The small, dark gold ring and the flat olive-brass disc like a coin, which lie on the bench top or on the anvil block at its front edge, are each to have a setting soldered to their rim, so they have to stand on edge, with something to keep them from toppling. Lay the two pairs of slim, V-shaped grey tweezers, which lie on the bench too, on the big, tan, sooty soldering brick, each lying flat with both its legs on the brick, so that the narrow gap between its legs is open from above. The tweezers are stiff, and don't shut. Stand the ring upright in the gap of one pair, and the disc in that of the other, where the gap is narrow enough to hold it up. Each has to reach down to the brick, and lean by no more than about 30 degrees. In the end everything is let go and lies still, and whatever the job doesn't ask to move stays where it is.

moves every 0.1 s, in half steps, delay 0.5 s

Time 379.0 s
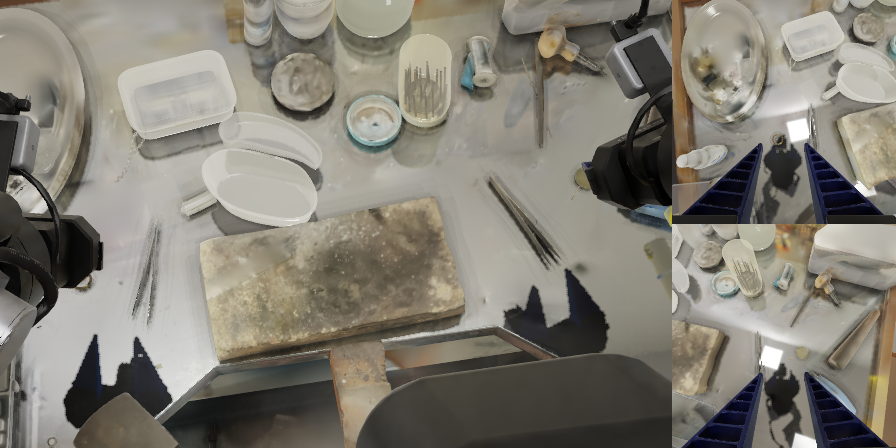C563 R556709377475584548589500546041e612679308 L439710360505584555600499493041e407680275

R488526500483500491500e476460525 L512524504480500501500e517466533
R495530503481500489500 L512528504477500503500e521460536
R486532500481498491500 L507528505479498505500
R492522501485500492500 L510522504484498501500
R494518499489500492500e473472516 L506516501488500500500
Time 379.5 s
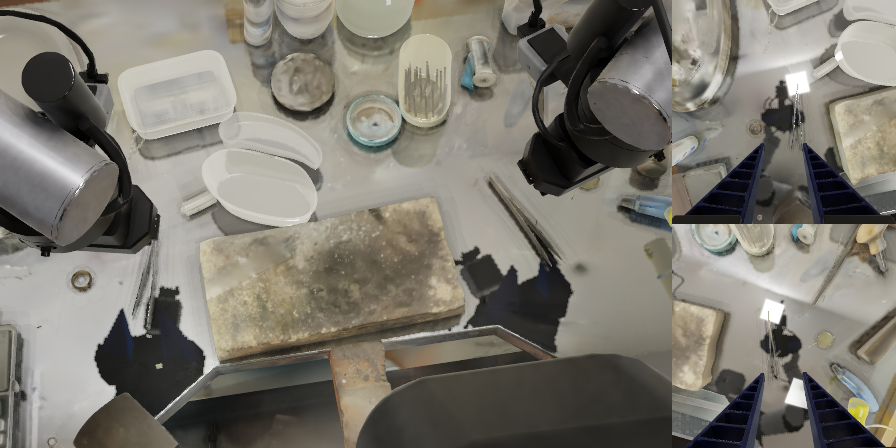C563 R548720377488597522588500548040e597671322 L446720362502597526600500493041e416672293

R496514499491500495500e482468513 L506514501490500500500e515474519
R501512504493500495500 L506514501490500500500e513470518
R498514502493500495500 L497512504491498505500
R494514499492500497500 L504512503491500503500
R496512499492500497500e476480508 L506512501490500500500
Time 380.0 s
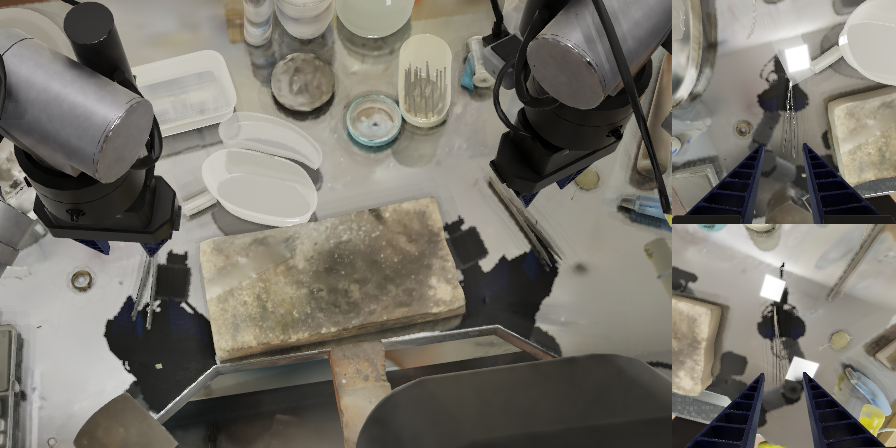C563 R546727377495600508587500549040e589666327 L449726363501599510600500493041e423667301

R498508500494500497500e483476507 L502508500492500501500e514482512
R503504505 Le503482507
L494500501
L498500500
hold
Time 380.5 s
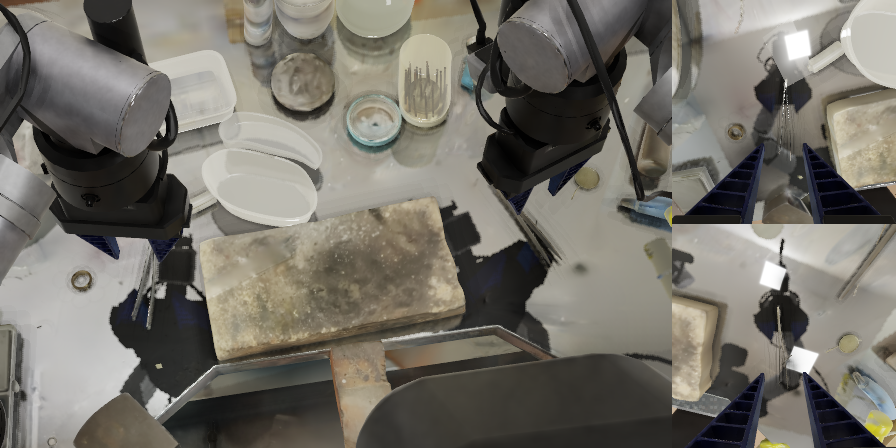C563 R545730376498600501587501550040e584662329 L450730363500600502600500493041e427663305

hold
R497518504500496500500 L502516502
R493534505500494500500 L503534505500502500500
R498542502498496500491 L502540500500502500491
R500538500498498500491 L500538498500502500491
